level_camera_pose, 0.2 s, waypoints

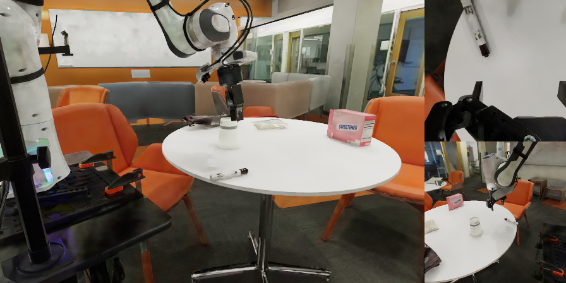R 78 185 801, 16 96 -21, -10 23 97, 88. Camera 328, 0 30 95, 100 0 0
R520546450516596479490523597088

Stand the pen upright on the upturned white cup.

R521548441495598483472515595088
